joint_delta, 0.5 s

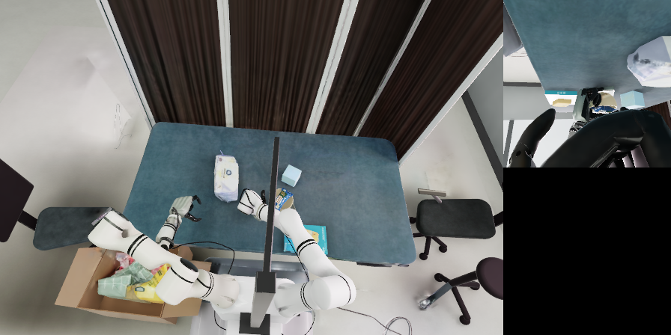R joints 103 -119 49 -27 69 74 44, 475 -28 60, 94 -32 -13, -27 -45 -85, 101, tips -37 70 136, -50 155 140, -42 81 86, -56 78 70, -70 82 52. L joints -38 -57 10 -123 55 69 5, 345 268 150, 15 -76 -63, 99 17 3, 68, tips 16 81 130, 35 138 146, 30 83 81, 46 89 70, 65 85 63. Camera -173 17 1376, 53 3 -85, 8 -100 2

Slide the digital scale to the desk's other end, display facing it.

R436532493508500497491499t500500500 L500500500500500500500497t500500500i500500500
